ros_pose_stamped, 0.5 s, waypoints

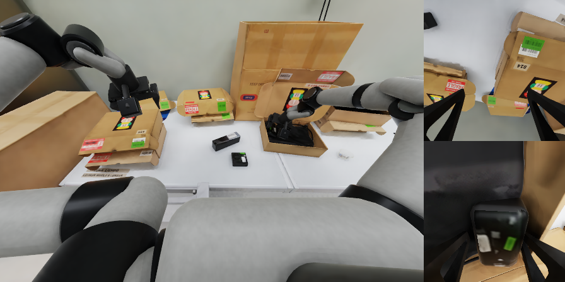R 580 -282 45, 28 21 -94, 23 94 27, 70. L 430 293 271, 27 1 -96, -33 94 -8, 89. Base. Camera 63 60 488, 70 0 -72, 0 -100 0
right_pose: {position: {x: 0.5800, y: -0.2815, z: 0.0449}, orientation: {x: 0.132, y: 0.976, z: 0.122, w: 0.126}}
right_gripper: {position: 0.0697}
left_pose: {position: {x: 0.4296, y: 0.2934, z: 0.2708}, orientation: {x: -0.174, y: 0.975, z: -0.019, w: 0.135}}
left_gripper: {position: 0.0891}
base: {forward: 0.0000, left: 0.0000, turn_left: 0.000}

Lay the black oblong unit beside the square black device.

right_pose: {position: {x: 0.5813, y: -0.2809, z: 0.0463}, orientation: {x: 0.130, y: 0.975, z: 0.124, w: 0.129}}
right_gripper: {position: 0.0643}
left_pose: {position: {x: 0.4299, y: 0.2943, z: 0.2712}, orientation: {x: -0.174, y: 0.975, z: -0.020, w: 0.134}}
base: {forward: -0.0004, left: 0.0005, turn_left: 0.001}
